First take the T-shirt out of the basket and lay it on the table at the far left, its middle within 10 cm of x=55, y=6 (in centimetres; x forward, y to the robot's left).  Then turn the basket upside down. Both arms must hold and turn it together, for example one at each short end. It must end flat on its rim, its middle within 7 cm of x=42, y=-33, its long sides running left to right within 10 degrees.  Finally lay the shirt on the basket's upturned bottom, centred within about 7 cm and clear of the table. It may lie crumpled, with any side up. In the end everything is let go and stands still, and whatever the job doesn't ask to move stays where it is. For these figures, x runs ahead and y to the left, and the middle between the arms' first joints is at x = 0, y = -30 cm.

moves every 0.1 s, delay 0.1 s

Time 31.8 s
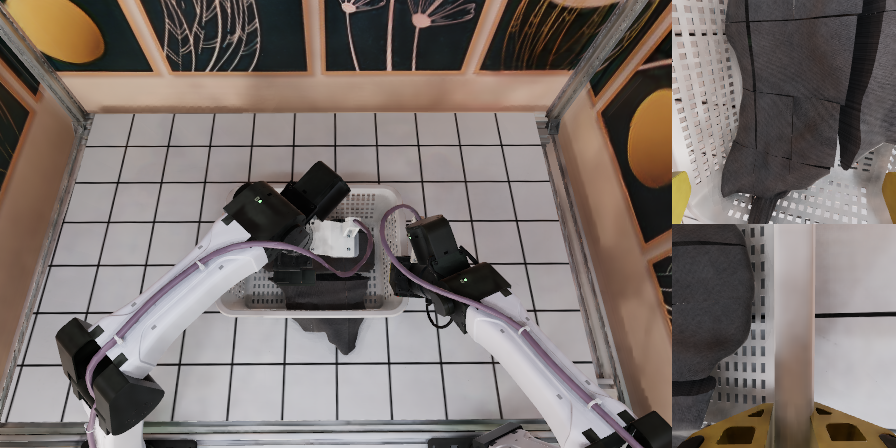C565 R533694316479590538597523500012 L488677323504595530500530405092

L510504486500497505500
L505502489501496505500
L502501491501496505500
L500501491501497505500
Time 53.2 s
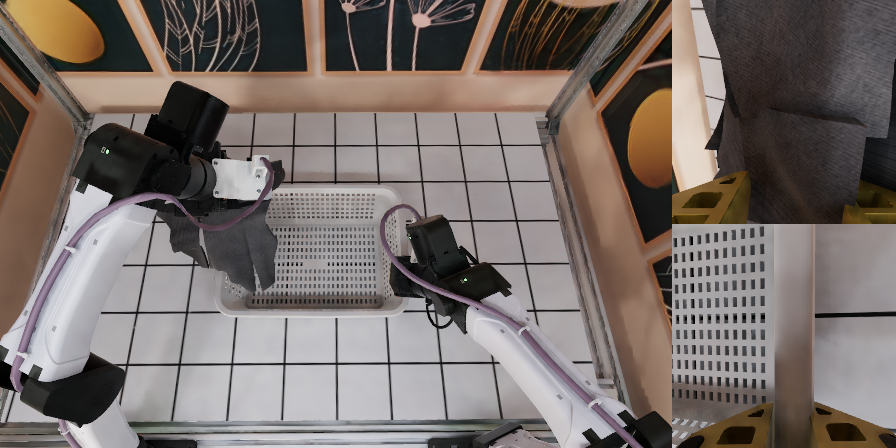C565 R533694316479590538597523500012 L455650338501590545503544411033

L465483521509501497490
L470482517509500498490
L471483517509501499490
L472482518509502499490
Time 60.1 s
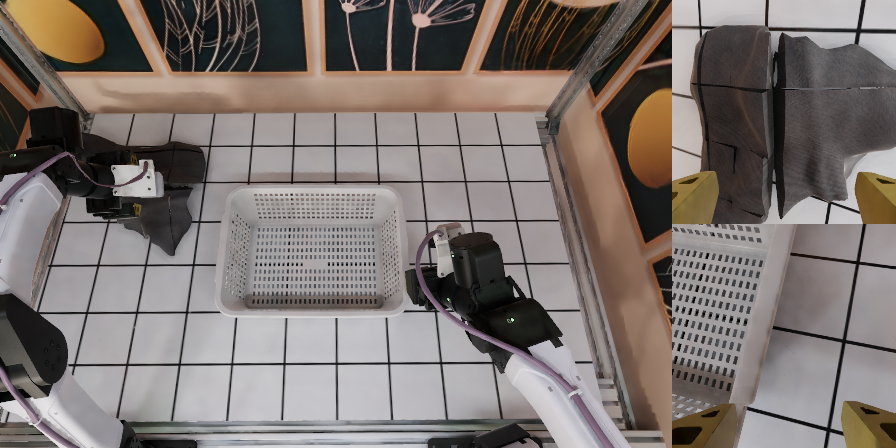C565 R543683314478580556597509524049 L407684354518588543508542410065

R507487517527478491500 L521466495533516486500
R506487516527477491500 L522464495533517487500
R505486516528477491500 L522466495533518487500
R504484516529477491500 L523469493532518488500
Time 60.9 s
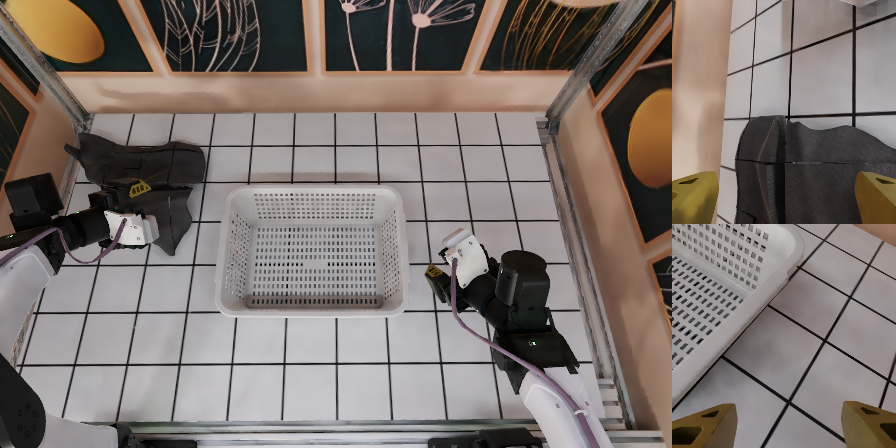C565 R551682320465557574582480554049 L417684345555555562505572431065

R497487513530477490500 L527477490532521492500
R497491512529477490500 L527479490533521492500
R496492511529477490500 L528483490532522493500
R496491510530477490500 L528491489530522493500
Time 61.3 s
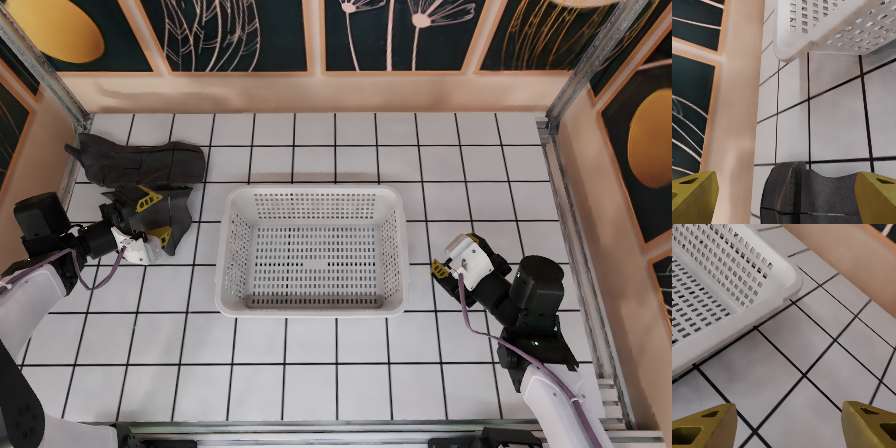C565 R552682324455543578569462561049 L424683342571534562503586448065

R494490509530477490500 L529499490528523494500
R494491508531477490500 L531502488527523495500
R493492507531478490500 L533503488527524496500
R493494505530478490500 L535503486527524496500
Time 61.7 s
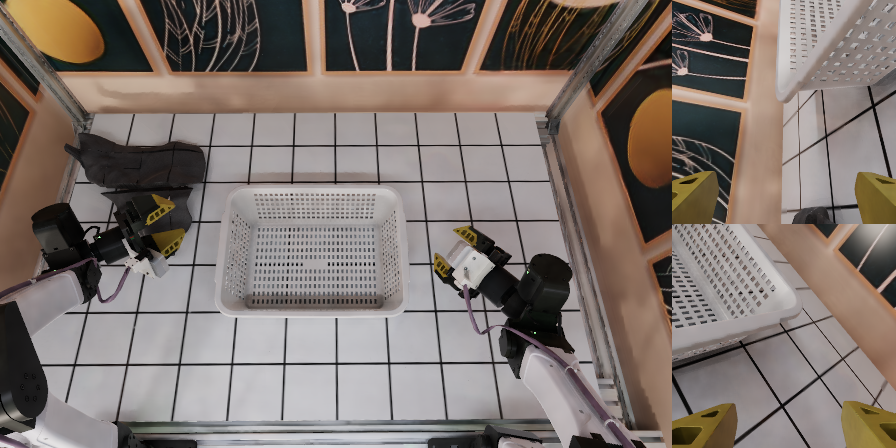C565 R552683328442529576555444562049 L430687340583517553502594467065

R492494504530478490500 L534504486526524497500
R492495503531479490500 L532504485524523498500
R492494504531479490500 L527499486521518499500
R492493506532480490500 L521494489518515500500
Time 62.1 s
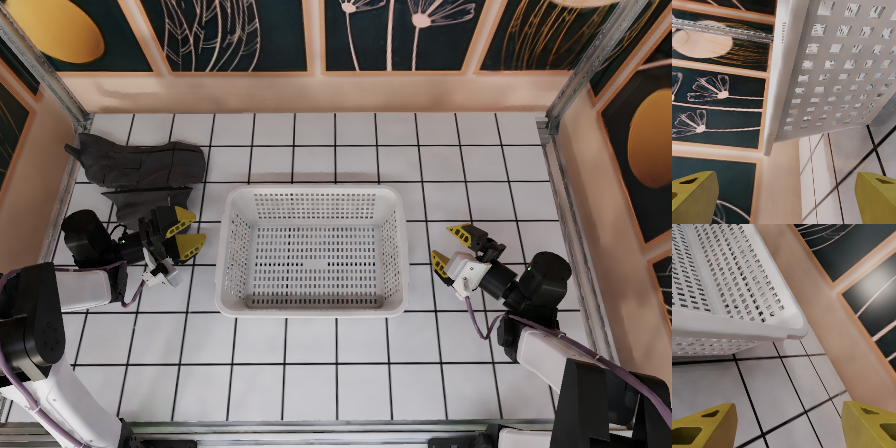C565 R550686330430518569539428558049 L438693338593504536502599484065

R493491508533480489500 L514488492514509501500
R493493507533480489500 L509486495511506501500
R493497506531480490500 L507488495507503501500
R493500504530481490500 L506491496504502500500
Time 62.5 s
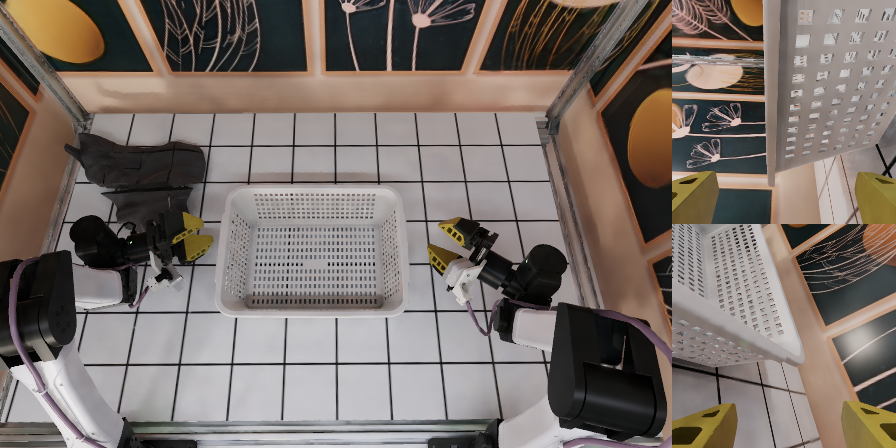C565 R547686333419507558524413543049 L441693336596500528501600496065

R493504503528482491500 L506494497
R493505502525483491500 L506495497
R494505501520486493500 L505497498
R494505500518488494500 L503499498
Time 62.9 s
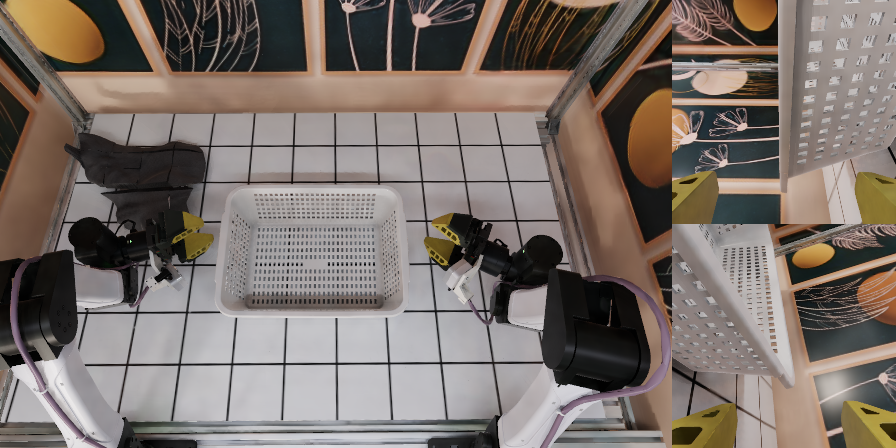C565 R546687335411501545511403524049 L442691336596500527501600499065

R494508500515489494500 L501501499
R494511501514489494500 L500502499
R495509501511491496500 L501502499
R495512501507492497500 L501503499
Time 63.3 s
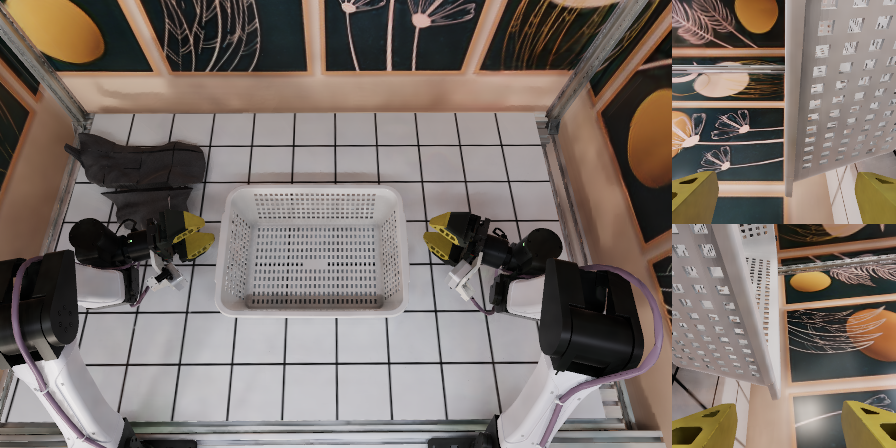C565 R545686336407499536503400507049 L442690336596499526501600499065

R495514500505493498500 L500503499
R496510500504495498500 L500502500
R497508500502496499500
R498508500
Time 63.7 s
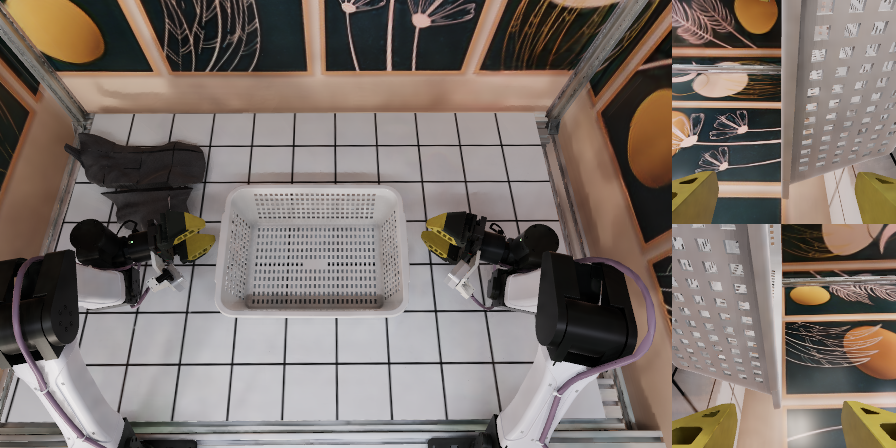C565 R544688336405499531501400501049 L443691335597499526501600498065

R498508500
R498508501
R499507501
R499504501
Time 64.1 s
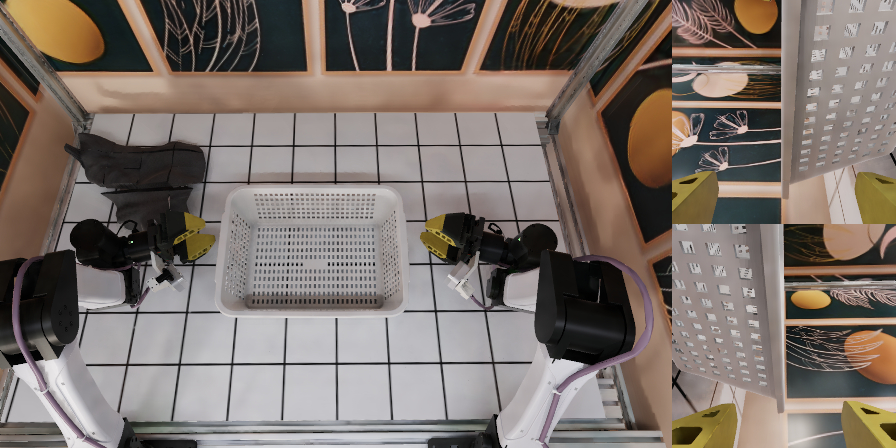C565 R543689336404500529501400501049 L443691335597499526501600498065

R500502501
hold
hold
R495501501499500500491 L504500501500500500475
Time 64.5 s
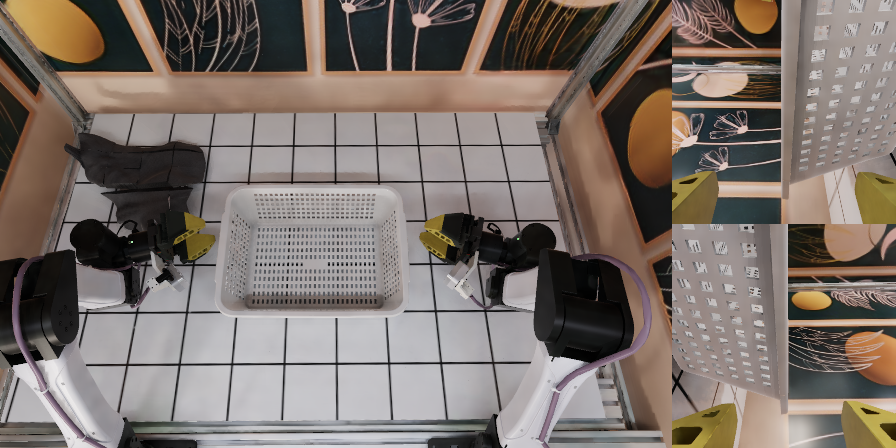C565 R543690336404500529501400501049 L443691335597499526501600498065

R490501502499500500491 L508500502500500500475
R484501503499500500494 L513500504500499500486
R484500505 L514500505
R487499507 L513499506
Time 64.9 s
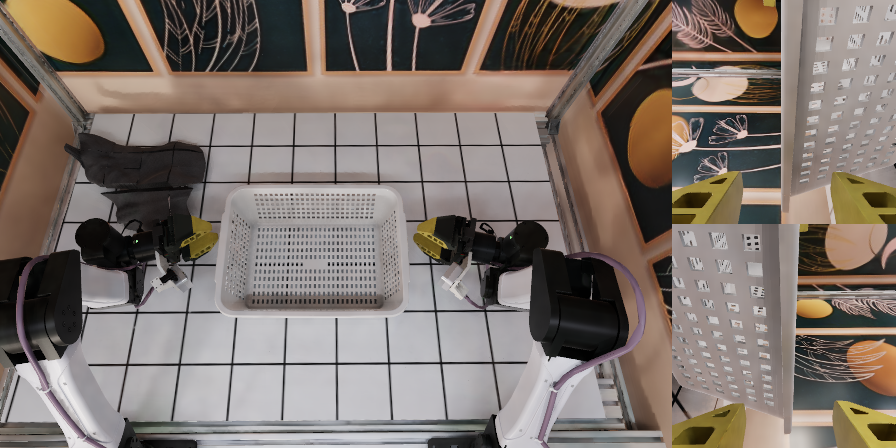C565 R539690335403500525500400501040 L446691335597499524501600499041

R491498509499503500500 L510499507500497500500
R494497509499504500500 L507498507500497500500
R494497509500504500500 L505498507501497500500
R494497508500504500500 L505498507501497500500
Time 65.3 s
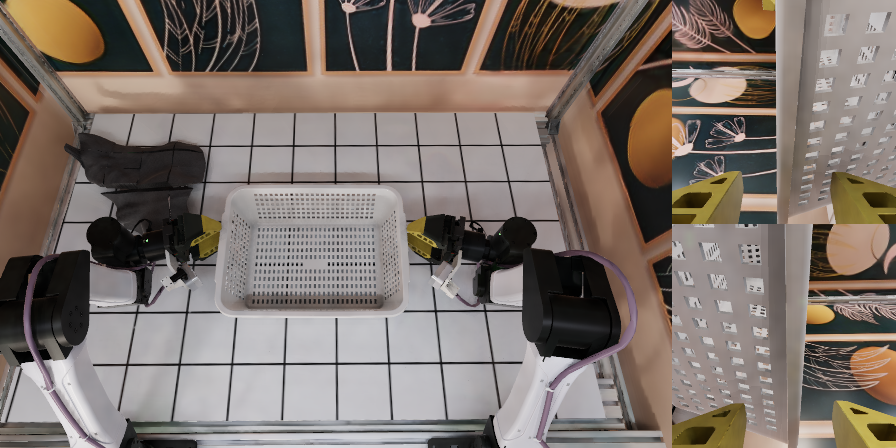C565 R535691336403500524500400501040 L449691336597499525501600498041

R493497508500504500500 L506497507501497501500
R495497508500504500500 L506497506501497501500
R498497508499504500500 L503497506
R501497507499504500500 L500495505502498500500
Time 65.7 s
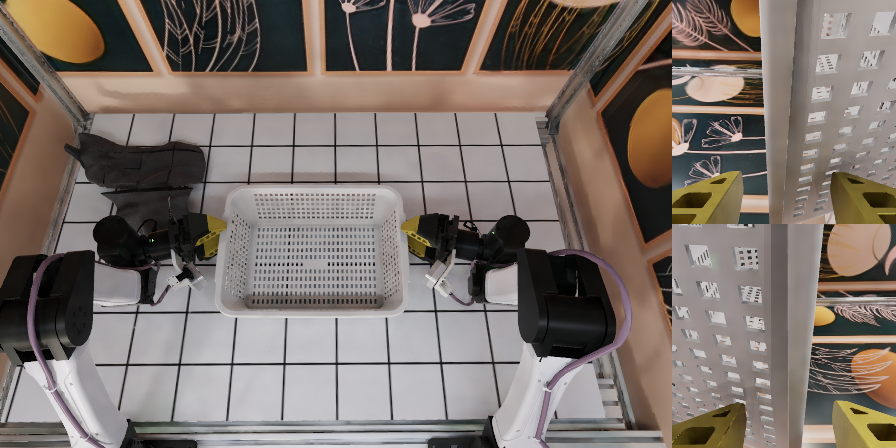C565 R533691336403500523500400501040 L451692336597500526501600496041

R502497507499504500500 L499493504502498500500
R502497506500504500500 L499493504503498500500
R502496506500504500500 L499493504503498500500
R501496505500503500500 L499493503503499500500
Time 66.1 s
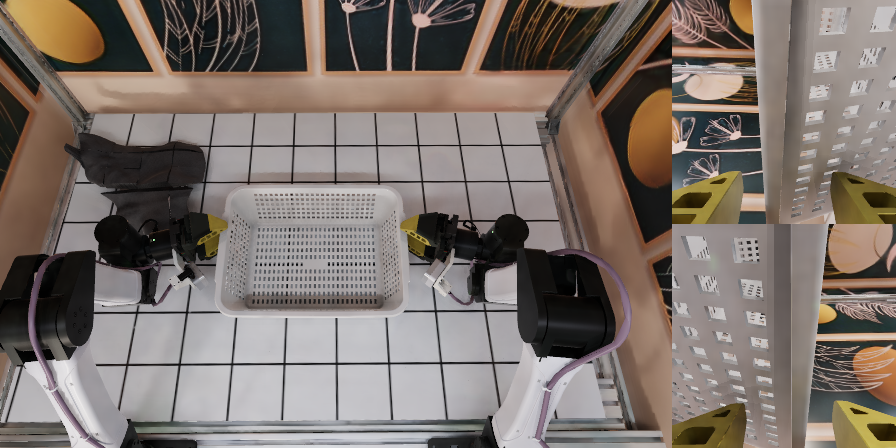C565 R533691337403500525500400502040 L452692337596500527501600496041

R501496503 L499493502
R501495502 L500494502
R500495500 L500495502
R500494500 L500495502
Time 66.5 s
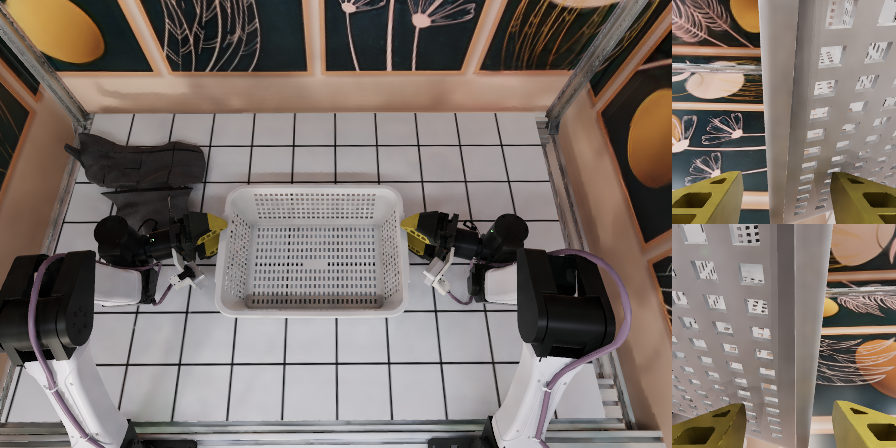C565 R533692338404501527500400504040 L451692337596500527501600497041

R500494500 L500496501
R500495499 L500496501
R500496499 L500496501
L500497501
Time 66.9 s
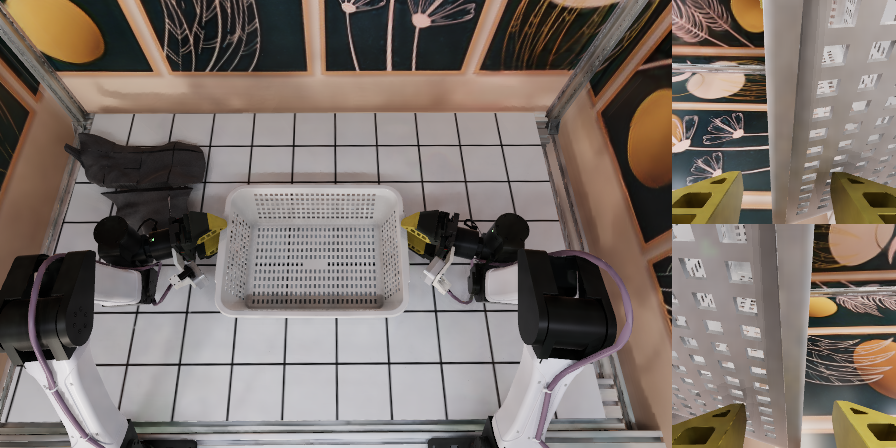C565 R533691338404501527500400503040 L451691337596500527501600497041

L500497501
L500498500
L500498500
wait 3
R500500499500500500460 L500499500500500500460
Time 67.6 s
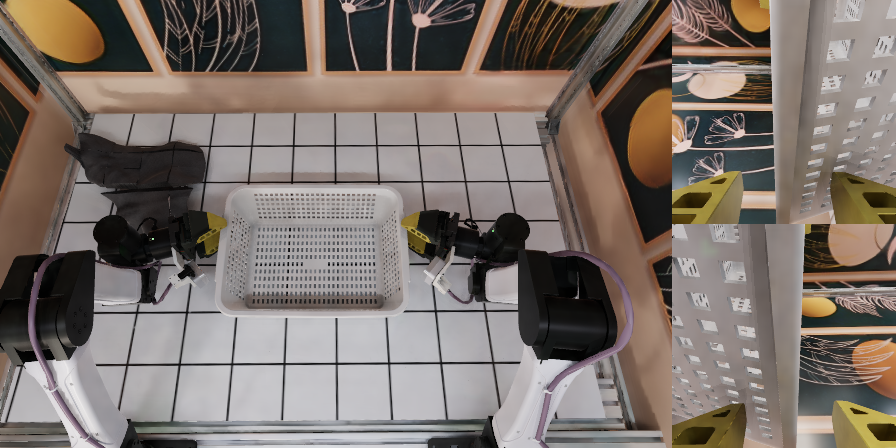C565 R533690338404501527500400502040 L451691338596500527501600498041

R500500499500500500460 L500499500500500500460
R500500499500500500483 L500500500500500500483
R499500497499498501495 L501500498499501500495
R500501497499498501495 L501500498499501500495
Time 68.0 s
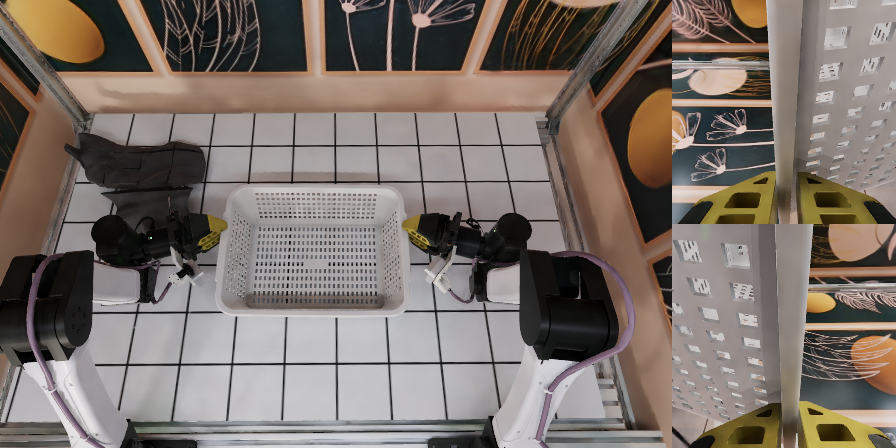C565 R534690339404501529500400501006 L451691338596499529501600499006

R500501497499498501495 L501500497499501500495
R499501497 L501501497
R499502497 L501502497
R499502497 L501502497
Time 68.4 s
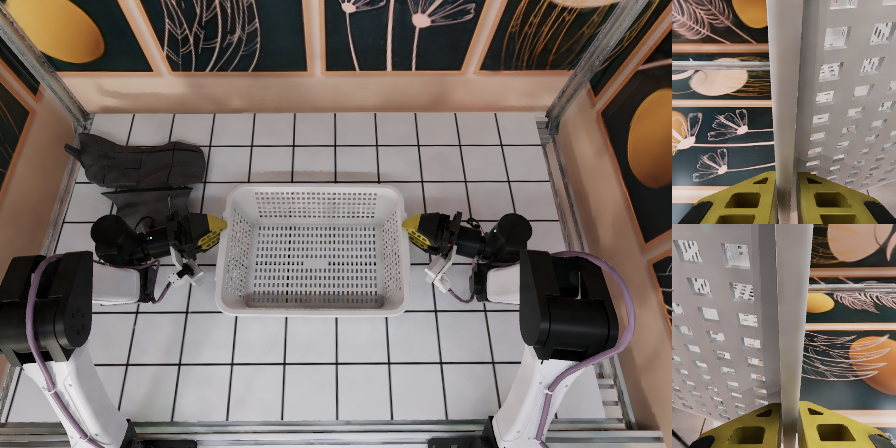C565 R534690339404500529500400501006 L451690338596499529501600499006

R500502497 L501503497
R499503497 L501503497
R499504497 L501504498
R499504497 L501504498
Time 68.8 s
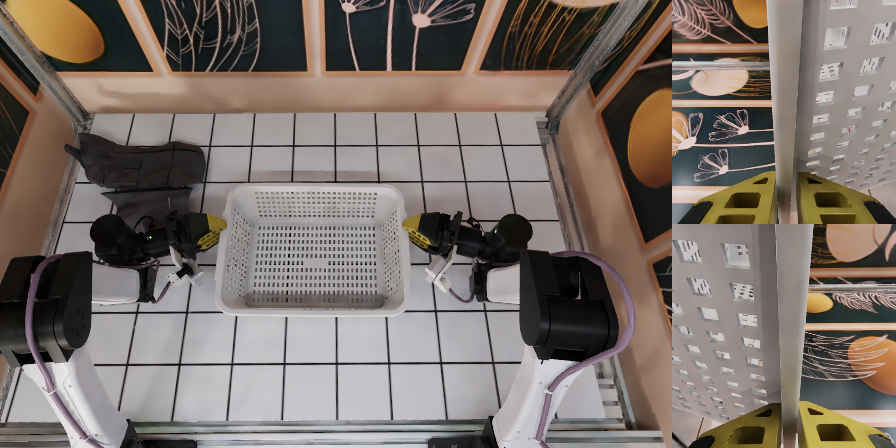C565 R534689339404500529500400500006 L451690338596499529501600500006

R499504498 L501504498
R499504498 L501504498
R499504498 L501504498
R499504498 L501503498
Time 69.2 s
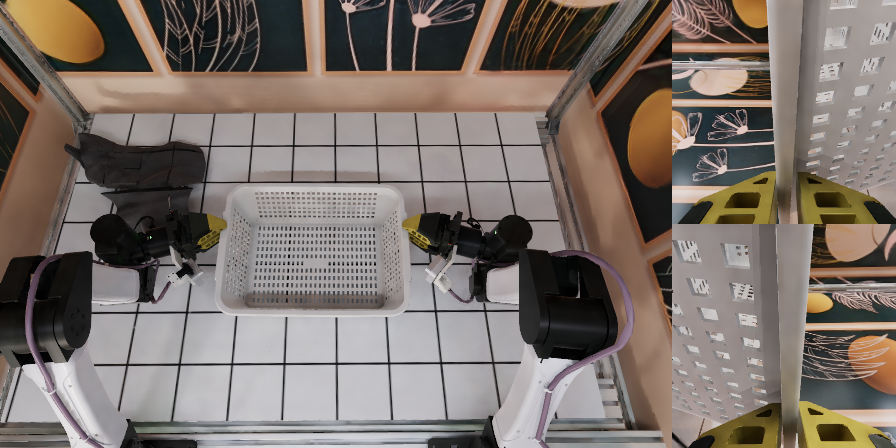C565 R534689339404500529501400501006 L451690338596499529501600499006

R500503498 L501503498
R500502498 L501502498
R500502498 L500502498
R499501498 L500501498
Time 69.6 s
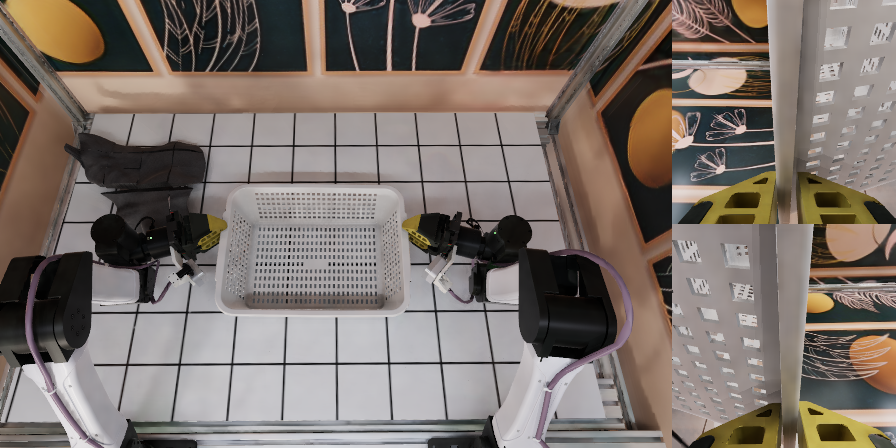C565 R534690339404500529501400502006 L451690338596500529501600498006

R499501498 L500501499
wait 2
R500497499496499500495 L501497499496501500495
R500492500492499501495 L501492500492501499495
R500485500486499502495 L501485500486501498495
R500479499480500503495 L501478500481501497495
R501474499475501503495 L501475501475500496495
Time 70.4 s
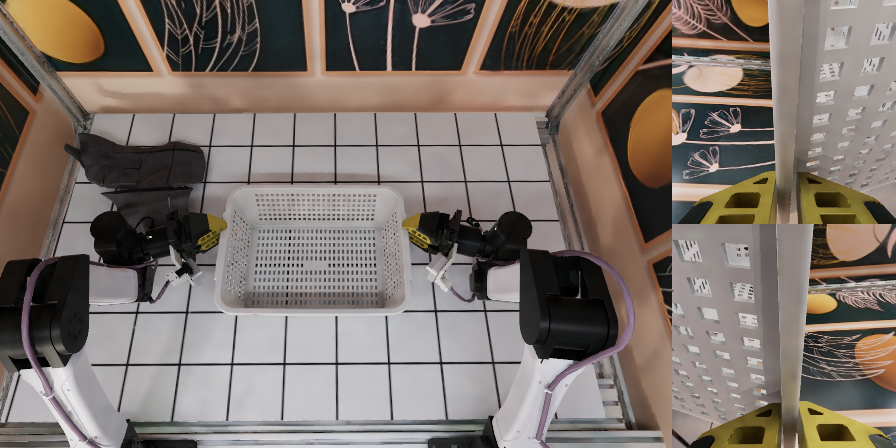C565 R534689339404501527502400509006 L451689338596501529502600491006

R501471499473501504495 L502473501473500495495
R501476500471502504495 L502479502471499495495
R501483500469503504495 L502486503470498495495
R502491500468504504495 L502492502468498495495
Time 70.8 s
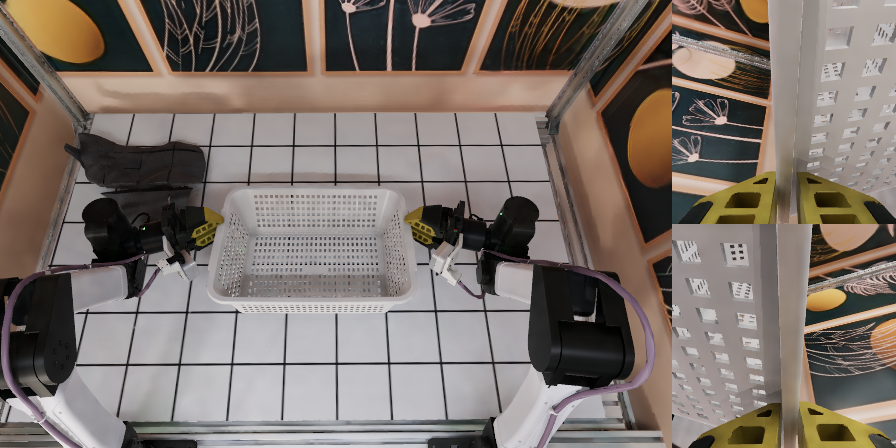C565 R534683338403504526505405531006 L451683337596504528505595469006

R502493499468505503495 L502494502468497495495
R502495499468506503495 L503495502469497495495
R502495499469506502495 L503495502469496496495
R502498499469507502495 L503497502470495496495
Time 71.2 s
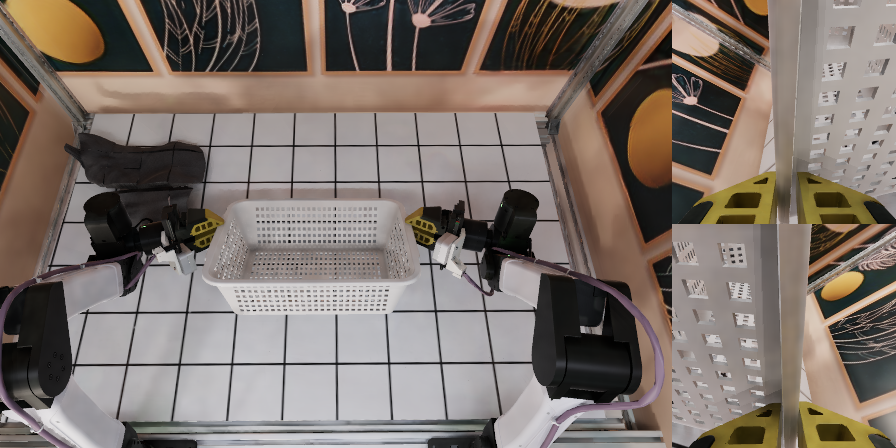C565 R534684337403507525509418557006 L451684336596508528510582443006

R502500499470507501495 L502498502470495497495
R502502498470508500495 L502500501470495497495
R502503498470508499495 L502502501470494498495
R502505498470508499495 L502504501470494498495
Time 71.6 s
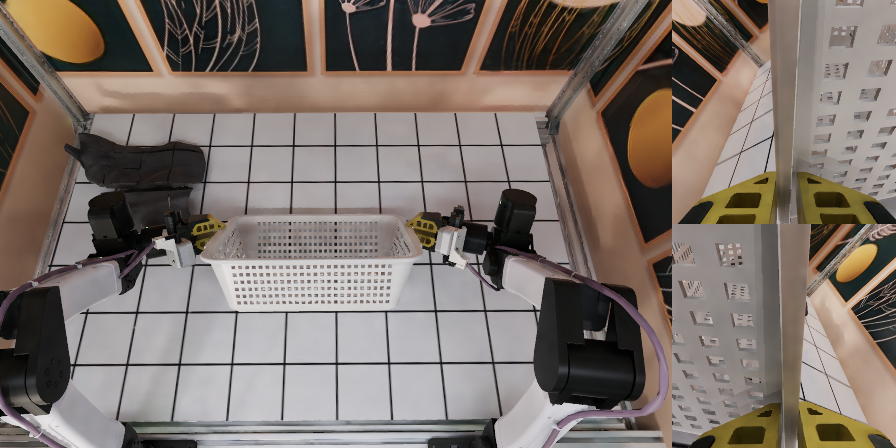C565 R535686336404510524513438577006 L452686334595512527514562423006

R502507497470508498495 L502505501470494499495
R502503496470508498495 L502500501470494499495
R502498496470508497495 L502495500470494500495
R502493495470508497495 L502491498470494500495
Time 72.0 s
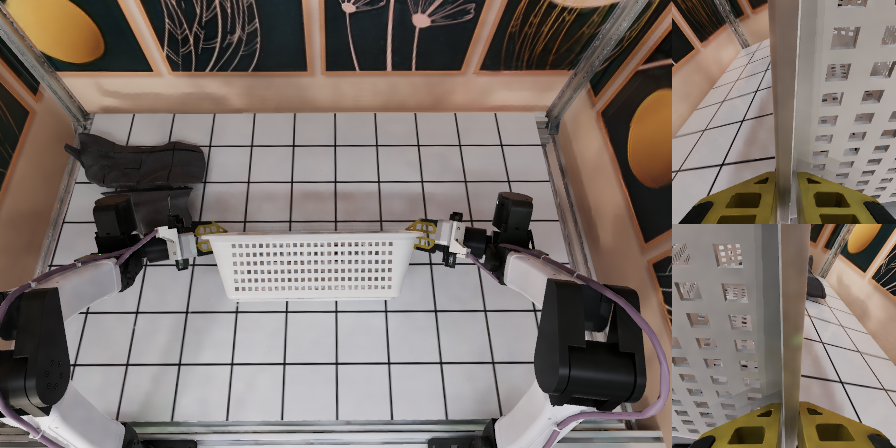C565 R535689335404515524517462591005 L452689333595518527518538409006

R502490494470508496495 L502488497471494501495
R502491493470508495495 L503489496470494501495
R502493492469507495495 L503491495469494501495
R503496491468507495495 L503494494469494501495
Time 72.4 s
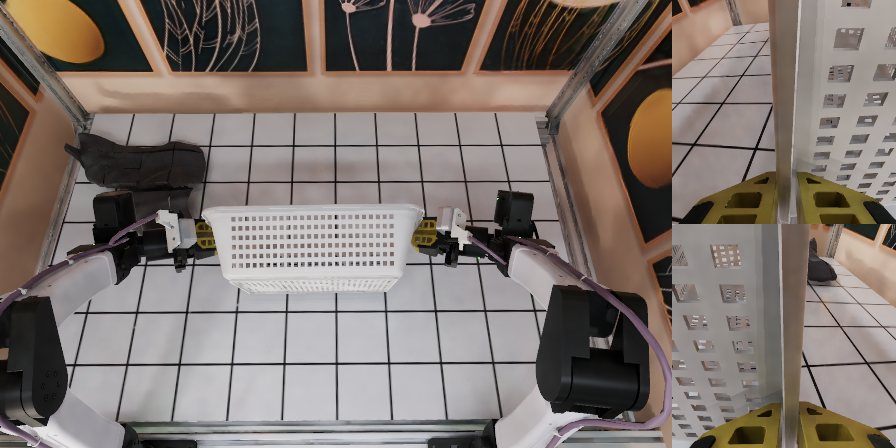C565 R535688334405520523520484597005 L452688332594523525522516404006

R503498489468507494495 L503495493469494502495
R502500487468507494495 L503497493469494502496
R502501487468506494495 L502497493470495502496
R502502487468506493496 L503499492470495503496
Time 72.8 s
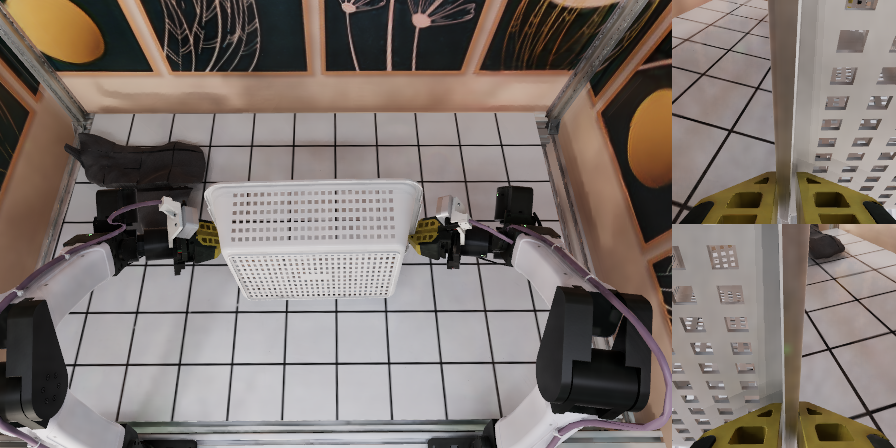C565 R536688332406528520524514596005 L452688330593531522527485405005

R502504488468505493496 L503501492470496503496
R502510487466505492496 L502506492469495503496
R502515486465505492496 L502510491467496503496
R502521486463505492496 L502517491466496504496
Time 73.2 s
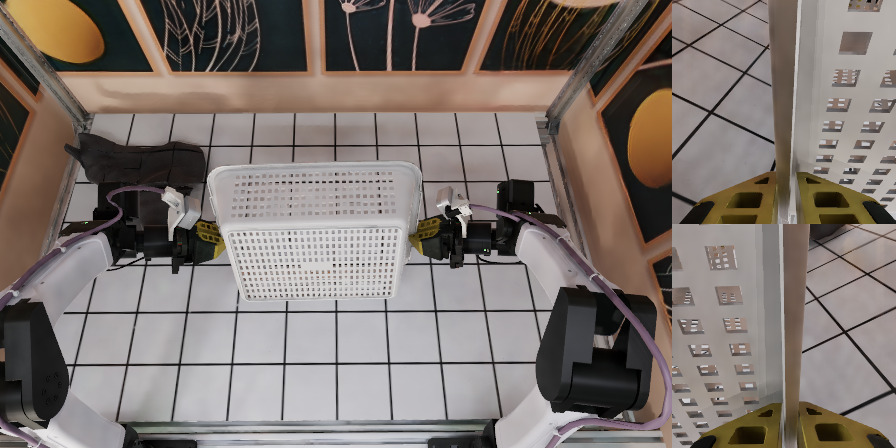C565 R536686331407533516528535589005 L453687329591537517531464412005

R502524484462504491496 L502519491465496504496
R501524485462503491496 L501519491465496505496
R501523484462503490496 L501519492465496506496
R501524483462502489496 L501521493466496506496
